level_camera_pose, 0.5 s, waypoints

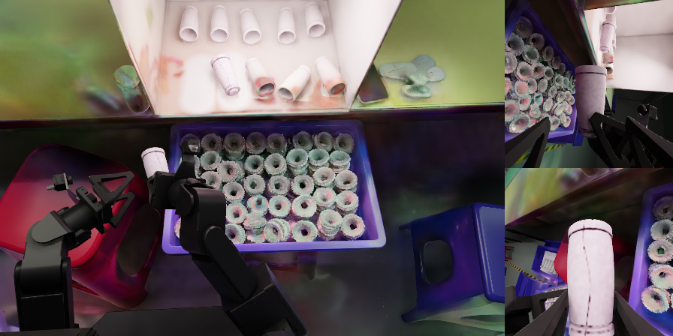R -174 699 290, -62 61 49, 76 62 18, 43. L -237 688 274, 64 27 72, 22 -96 16, 79. Camera 750, 3 91 42, 100 -3 0
R457675322438561549576562518043 L441672319564527572522404516079

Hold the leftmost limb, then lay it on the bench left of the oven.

R456675320437561548575564517000 L441672318565527572522404516080
